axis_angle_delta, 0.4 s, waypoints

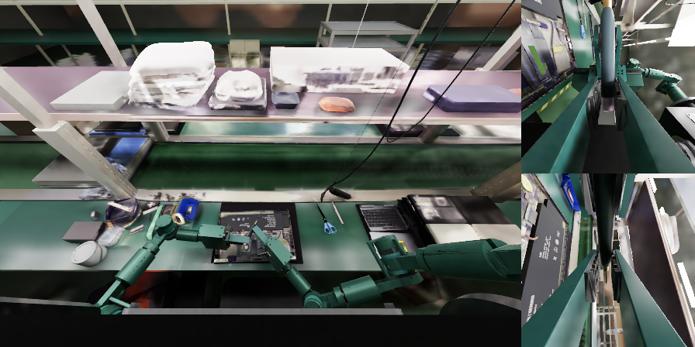R 322 20 150, 76 65 5, -2 -5 100, 13. L 281 60 151, -8 -100 -5, -1 -5 100, 14. Base. Camera 60 1 821, 64 0 -77, 0 -100 0

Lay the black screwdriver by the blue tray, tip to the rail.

right position: -0.1 -0.3 -0.2; rotation: 0.20 0.88 -0.44 0.4; gripper: 3.2
left position: 0.1 0.2 -0.1; rotation: 0.68 -0.04 0.73 0.2; gripper: 0.0
base: 0.0 0.0 0.0
